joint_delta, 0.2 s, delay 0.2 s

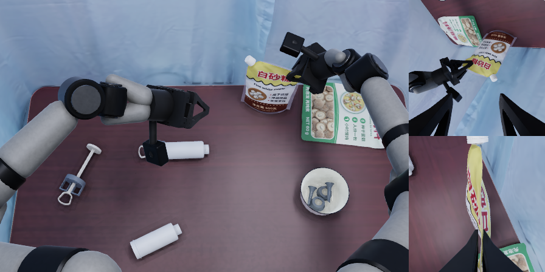R joints -47 32 -42 -60 13 16 -59, 590 -181 178, 20 54 -82, 93 -36 -1, 3. L joints -37 57 -34 -123 -69 -51 -21, 433 44 328, 29 -64 -71, 43 75 -51, 47. Camera 20 24 1166, 39 0 -92, 0 -100 0

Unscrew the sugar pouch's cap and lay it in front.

R486527483461526519498497 L500500500500500500500499
